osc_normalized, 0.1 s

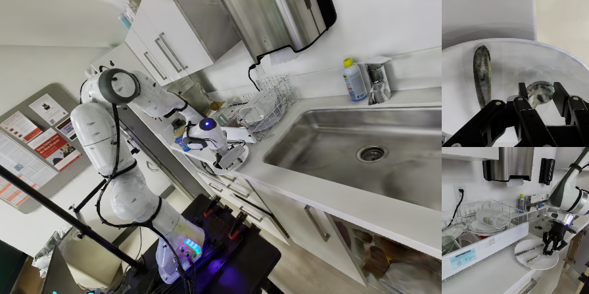R 390 187 35, 4 45 -89, -99 15 3, 35. Camera 82 -744 615, 31 85 -43, 66 -51 -55

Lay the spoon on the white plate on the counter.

[0.000, 0.000, 0.000, 0.003, 0.002, -0.002, 0.99]
